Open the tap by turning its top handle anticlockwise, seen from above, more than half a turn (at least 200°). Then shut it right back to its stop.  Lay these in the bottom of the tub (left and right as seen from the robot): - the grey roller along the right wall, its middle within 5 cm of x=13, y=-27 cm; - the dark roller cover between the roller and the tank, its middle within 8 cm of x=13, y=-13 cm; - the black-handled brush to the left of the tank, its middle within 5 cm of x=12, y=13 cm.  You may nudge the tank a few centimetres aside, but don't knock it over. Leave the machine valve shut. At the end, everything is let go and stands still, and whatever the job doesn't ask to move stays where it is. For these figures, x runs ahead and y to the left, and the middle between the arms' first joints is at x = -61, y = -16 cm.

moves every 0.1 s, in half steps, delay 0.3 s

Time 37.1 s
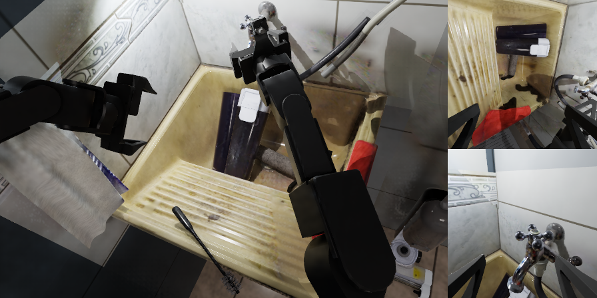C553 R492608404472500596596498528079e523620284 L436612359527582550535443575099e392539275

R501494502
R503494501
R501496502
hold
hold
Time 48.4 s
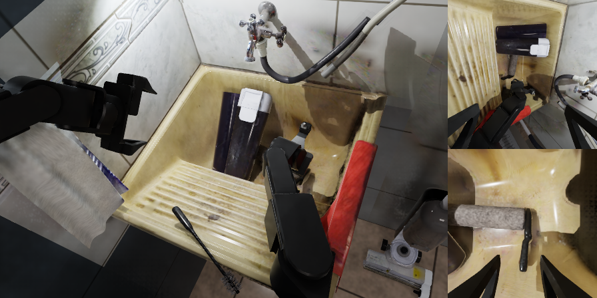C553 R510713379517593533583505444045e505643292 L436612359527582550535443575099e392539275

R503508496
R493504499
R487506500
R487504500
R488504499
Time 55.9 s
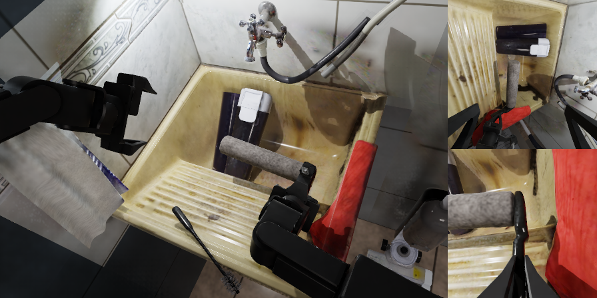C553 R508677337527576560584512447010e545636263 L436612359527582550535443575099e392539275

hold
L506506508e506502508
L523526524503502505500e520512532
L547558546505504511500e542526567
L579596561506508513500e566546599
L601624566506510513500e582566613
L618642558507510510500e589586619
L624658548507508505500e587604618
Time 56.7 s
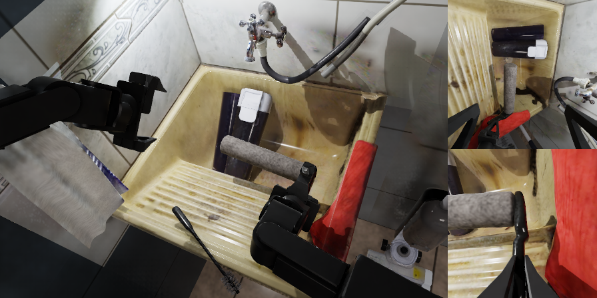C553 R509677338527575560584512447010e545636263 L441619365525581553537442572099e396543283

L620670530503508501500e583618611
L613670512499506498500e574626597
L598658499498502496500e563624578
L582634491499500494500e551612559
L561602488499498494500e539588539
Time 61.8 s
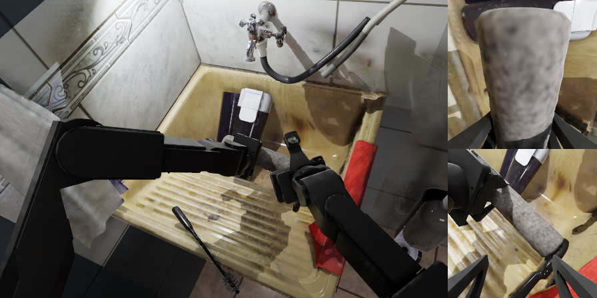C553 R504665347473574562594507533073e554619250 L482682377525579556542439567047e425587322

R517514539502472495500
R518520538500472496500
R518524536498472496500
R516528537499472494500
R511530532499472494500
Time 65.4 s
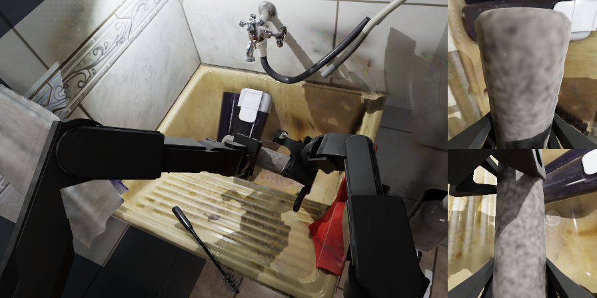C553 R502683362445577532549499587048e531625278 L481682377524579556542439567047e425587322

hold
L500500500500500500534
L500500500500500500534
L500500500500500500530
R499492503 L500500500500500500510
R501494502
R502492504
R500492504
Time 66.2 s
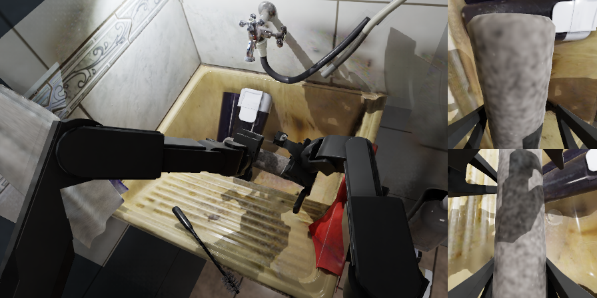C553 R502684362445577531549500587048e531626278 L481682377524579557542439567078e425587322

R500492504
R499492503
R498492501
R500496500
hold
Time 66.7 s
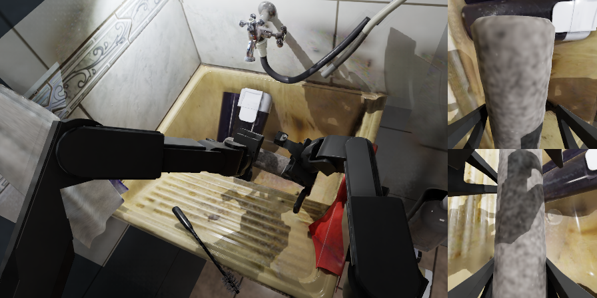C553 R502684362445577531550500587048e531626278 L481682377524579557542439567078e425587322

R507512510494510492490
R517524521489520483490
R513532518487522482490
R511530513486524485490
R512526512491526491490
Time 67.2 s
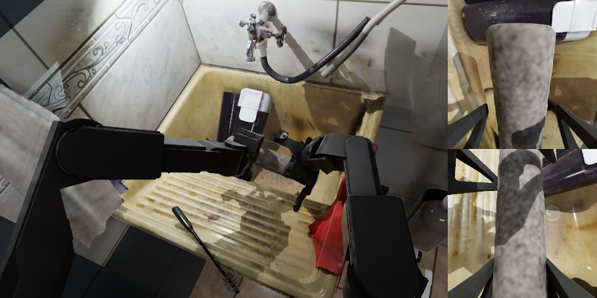C553 R504685363450581532554500584048e530626279 L481682377524579557542439567078e425587322

R508522512497528495490
R509522505498528496490
R510524497497526499490
R526524494496530500490
R530524492496532500490
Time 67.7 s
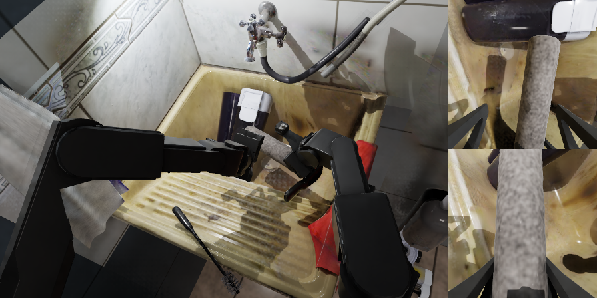C553 R508689370470587538574497567047e529626280 L481682377524579557542439567078e425587322

R523528493496530495490
R517530494493528495490
R514530493492528493490
R514530493492530493490
R511528490495528494490
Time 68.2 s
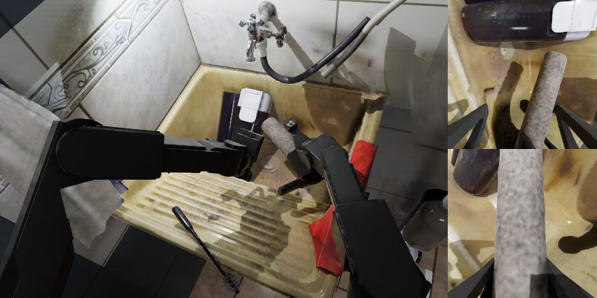C553 R514693372486589543590494542047e532628278 L481682377524579557542439567078e425587322

R503530487493526495490
R498532483492526493490
R498530483492526493490
R500540487488524495490
R509546491484526495490
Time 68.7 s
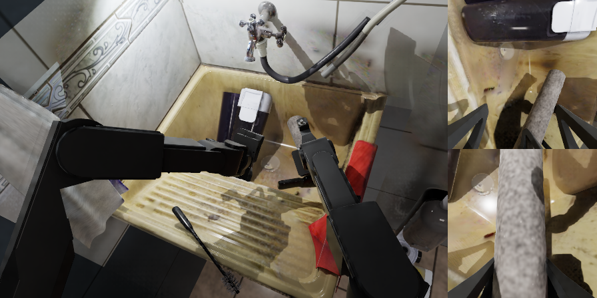C553 R522696372505591541599489513047e531630278 L481682377524579557542439567078e425587322

R517550494484530495490
R530548490484534495490
R536546482483536493490
R533542481485536492490
R521548488489524496490
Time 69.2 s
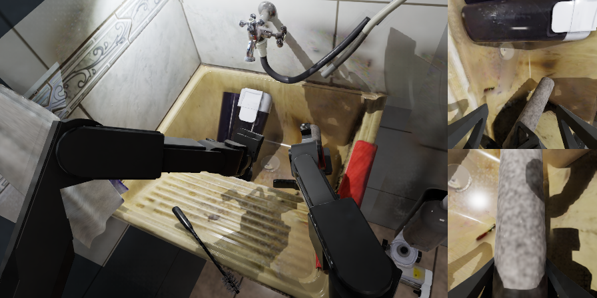C553 R523704370518594529598484491047e524633283 L481682377524579557542439567078e425587322

R513552491493514499490
R520550490496512500490
R520546490496510500490
R520540490496510500490
R513524494497506499490
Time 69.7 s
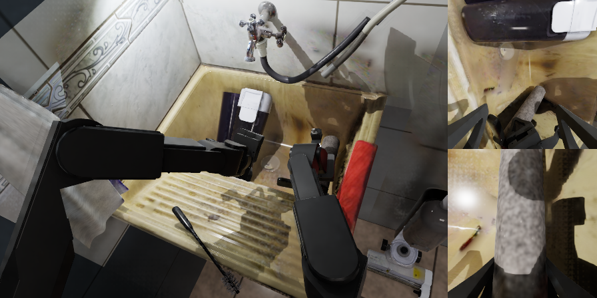C553 R527712368526595517594479472047e515638288 L481682377524579557542439567078e425587322

R511520495499506498490
R511522495499506498490
R510526493499506498490
R511526495500506500490
R510528493498506501490
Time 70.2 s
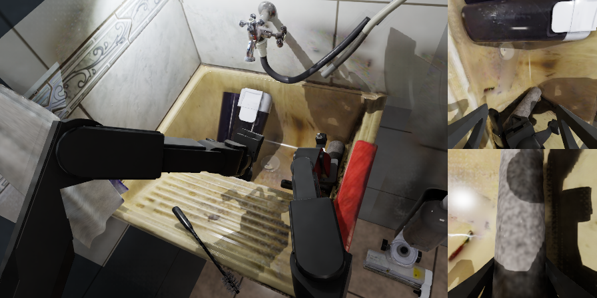C553 R530717368528595515592478468047e510641290 L481682377524579557542439567078e425587322

R512524492497508499490
R507518492499506498490
R507512492
R506510490
R506512490
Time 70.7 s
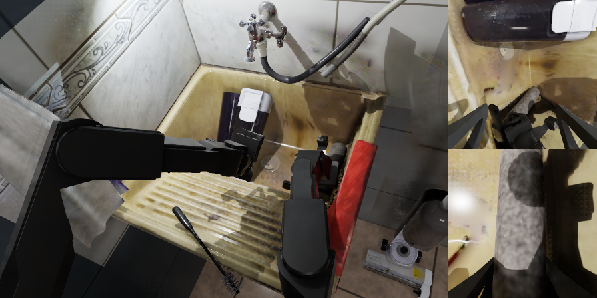C553 R531721369529595514591478466047e505643292 L481682377524579557542439567078e425587322

R505512491
R506510490
R505506493
R508504494
R509504496
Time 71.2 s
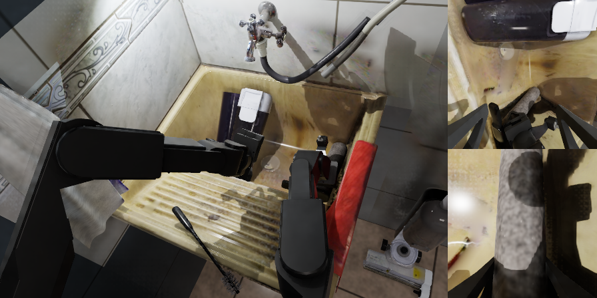C553 R531721369529595515591477465048e504644292 L481682377524579557542439567078e425587322

R507502496
R504500498
R504500498
R504500498
hold
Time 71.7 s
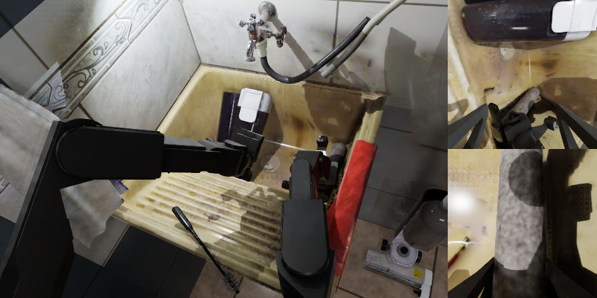C553 R531721369529595515591477465048e505644292 L481682377524579557542439567078e425587322

R504500498
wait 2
L499500498497502499500e498498501
L496504495496504500500e499496498
L488508495491508500500e498494496
L481510489485512501500e499488494
L471504490483512502500e499482489
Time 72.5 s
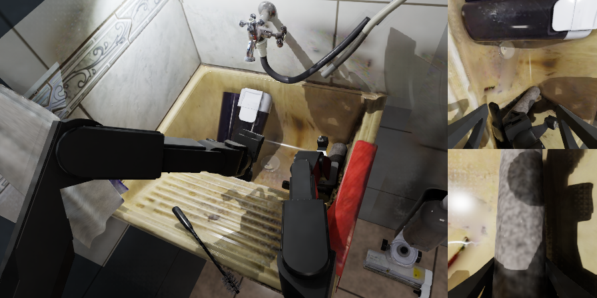C553 R531721369529595515591477465047e505644291 L482682376526579555543439567078e425587322

L466498485480512501500e498476487
L461498479476512501500e499476485
L455498473470512499500e499476485
L449494469466510499500e501476484
L447486464465506497500e500474482
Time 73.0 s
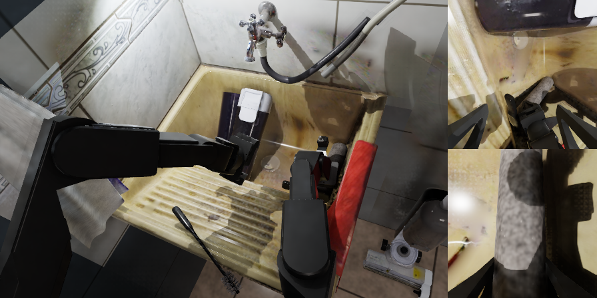C553 R531721369529595515591477465047e505644291 L478685372533587538550450571078e425584321

L449476465464502495500e500474482
L448468461462500492500e499472480
L451460464463496489500e499474480
L452454466466492490500e497474481
L460448468467490487500e497476481
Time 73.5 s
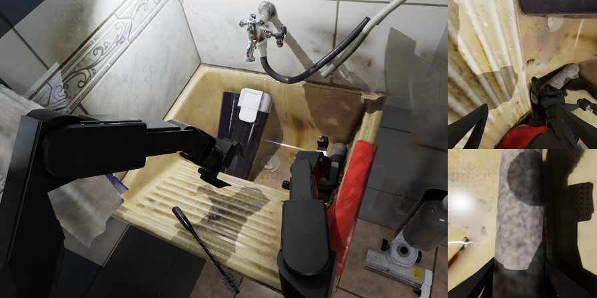C553 R531721369529595515591477465047e505644291 L468682363541591505553472580078e424579318

L466448472469488486500e498478483
L470450479474486488500e499480485
L473452482479488488500e497482486
L480456486481490489500e498484487
L486468489485490492500e499488489
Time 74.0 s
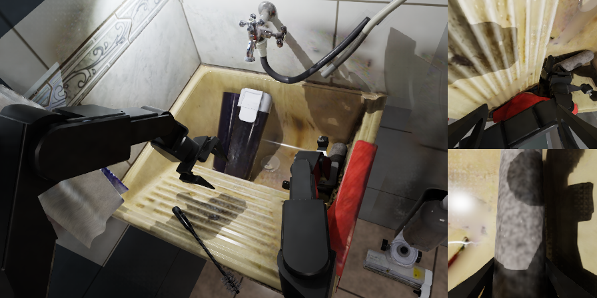C553 R531721369529595515591477465047e505644291 L460670355554582481545492589078e424574314

L490482494494494496500e501492493
L493492495e501494493
L496494491
L496498491
L496498491
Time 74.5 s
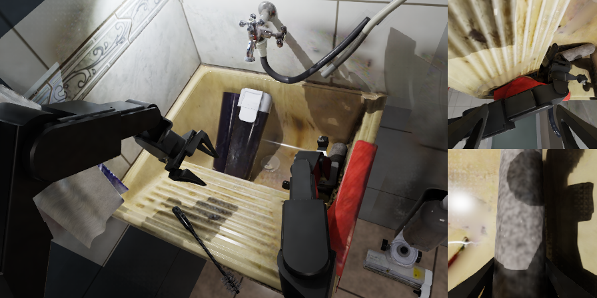C553 R531721368529595515591477465047e505644291 L457662353562575475538499592078e423572313

L496498493
L496498493
L497498495
hold
hold
hold
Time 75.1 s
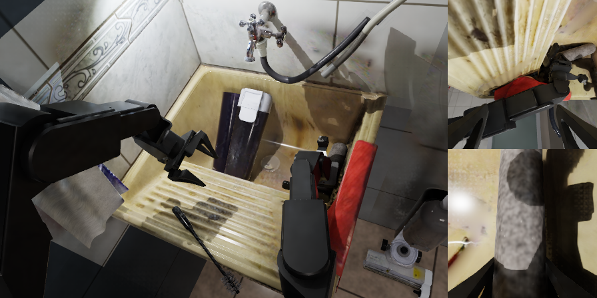C553 R531721368529595515591477465047e505644291 L457662352562575475538499592078e423572312

hold
R500500500500500500516
R500500500500500500516
R500500500500500500515
R495500503
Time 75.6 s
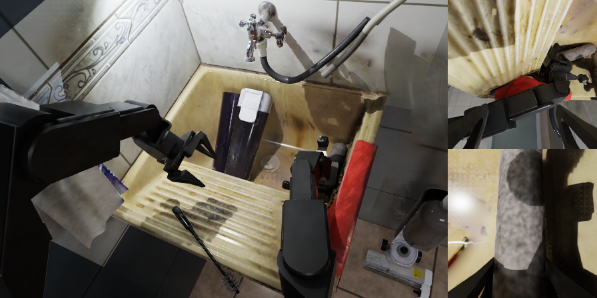C553 R531721368529595515591477465048e505644291 L456662352562575475538499592078e423571312

hold
hold
hold
R492486502
R487472502
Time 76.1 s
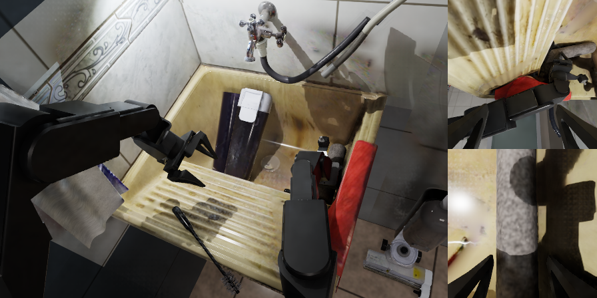C553 R531721368529595514591477465061e506644291 L456662352562575475538499592078e423571312

R484466499
R479456503
R473454500501494502500
R465460497501492502500
R456458497502488504500
R451452495502484504500
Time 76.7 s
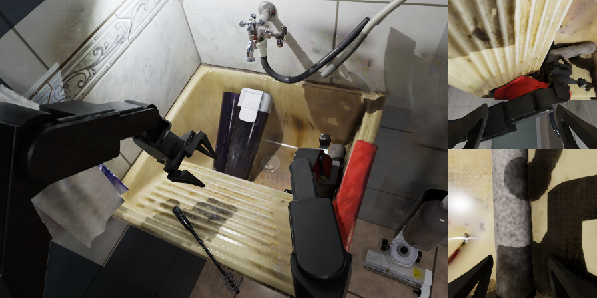C553 R531716367530595513589477461062e512640289 L456662352562575475538499592078e423571312

R450444493504482503500
R451444491504484503500
R449448487502482504500
R446452486502482504500
R447452483502482504500
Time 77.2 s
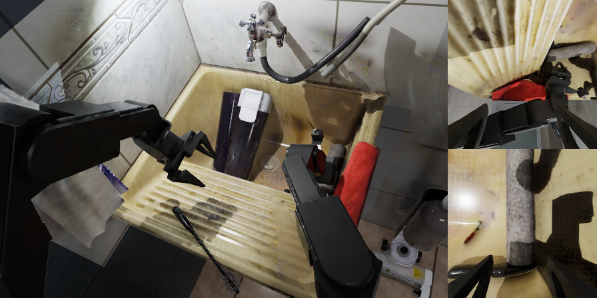C553 R525706364528595515591479465062e520634285 L456662352562575475538499592078e423571312

R447452479502482504500
R450454475504482503500
R452456475504482503500
R449458469502480504500e521460483
R451456468502480504500e518456482
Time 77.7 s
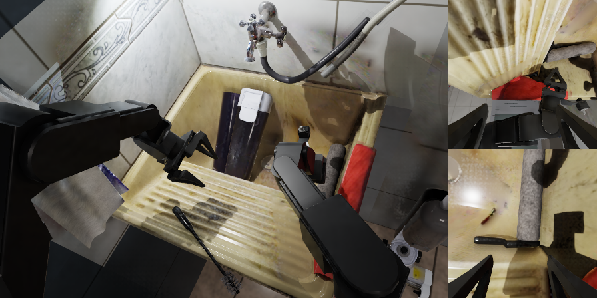C553 R517695360524595518595481473062e527627281 L456662352562575475538499592078e423571312

R445440451505476502495
R435436432504472505495
R424434417503468505494
R420432419503468505500
R425438428504470507500e520446468
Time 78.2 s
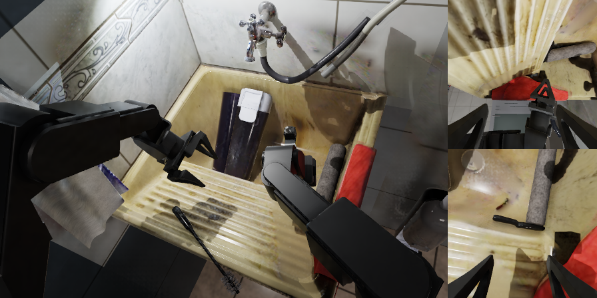C553 R508684351519595523597484484059e533618276 L456662352562575475538499592078e423571312

R437450435505474506500e515450471
R452452439505476502500
R466478454500484500500
R463480456501484502495
R454472447502480504495
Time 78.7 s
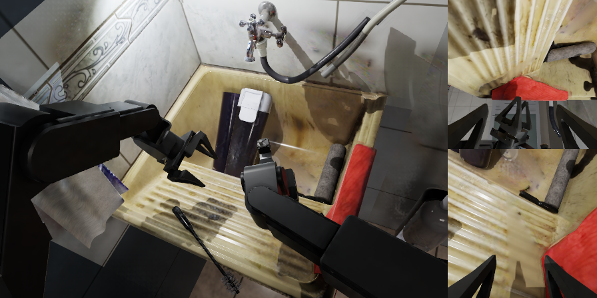C553 R494669336509595529599490503055e539608268 L456662352562575475538499592078e423571312

R446462435504476505500
R463472456504484503500e502468486
R460480455502482504500e499470489
R455476449504478500500
R444482432502474504500
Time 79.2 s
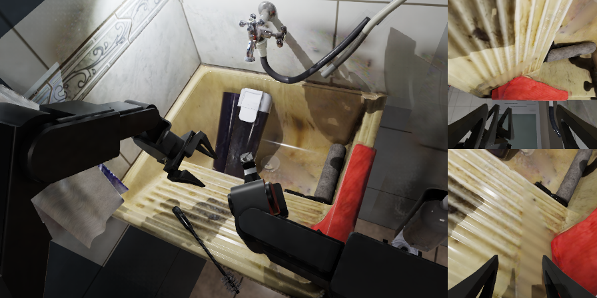C553 R487665325503595530599492514050e542604264 L456662352562575475538499592078e423571312

R458488451501482502500
R457488459504478505493
R443494452505468506493
R447498450503470505500
R447502455503472505500
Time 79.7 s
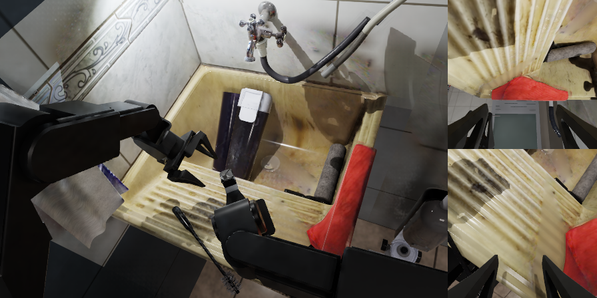C553 R478661315498595532597494525048e542601262 L456662352562575475538499592078e423571312

R446506462504472507500
R443508461501470506500
R461506470500480504500
R464504477502482504494
R460506477502480504494
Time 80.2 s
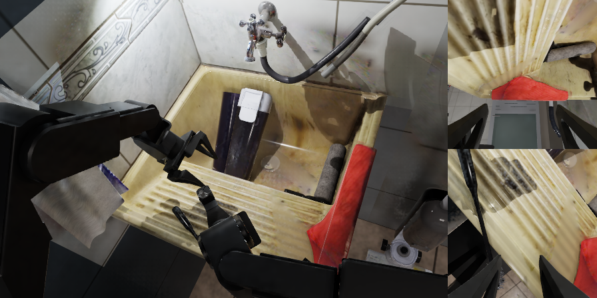C553 R468660308487593534590497544042e542602262 L456662352562575475538499592078e423571312

R460508477502482504500
R463508478501482502500
R465506479501484502500
R466504481501484502500
R468506480501484502500
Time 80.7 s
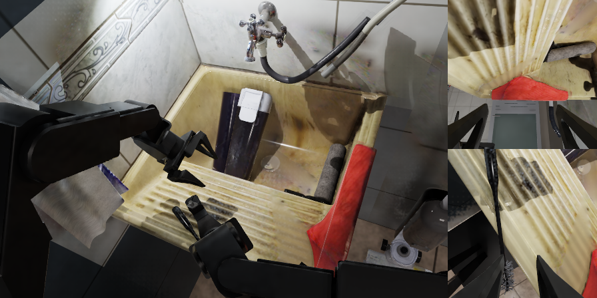C553 R463661306481592533585499552036e542604263 L456662352562575475538499592078e423571312

R469504482502486504500
R473504482501488502500
R478502482501490502500
R481502485500490500500
R481502485500490500500
